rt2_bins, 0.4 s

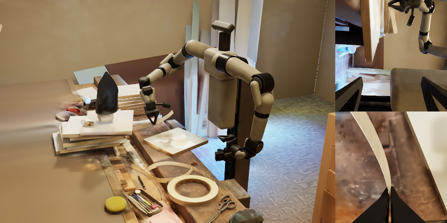R 314 -182 123, -17 -1 -99, 10 99 -3, 1. L 93 201 127, 29 -96 1, 6 3 100, 74. Camera 905 1704 913, -32 -88 -34, -94 34 0

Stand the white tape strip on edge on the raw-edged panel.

0 117 170 134 127 137 115 255 128 128 128 128 128 128 46
